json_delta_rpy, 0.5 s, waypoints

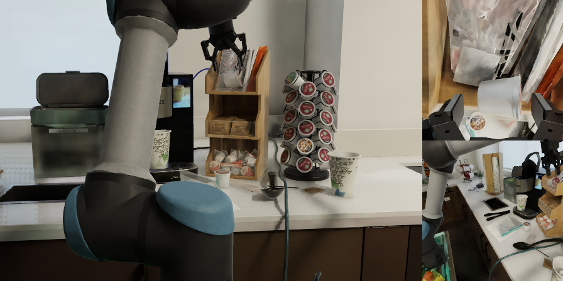R 718 -170 349, 14 -22 -96, -30 -94 18, 62. Camera -649 60 383, 97 -13 -19, -13 -99 0

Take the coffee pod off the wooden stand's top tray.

{"arm": {"position": {"x": 2.6, "y": -8.7, "z": -26.7}, "rotation": {"roll": 0.1, "pitch": -0.4, "yaw": -0.4}, "grip": 0.68}}
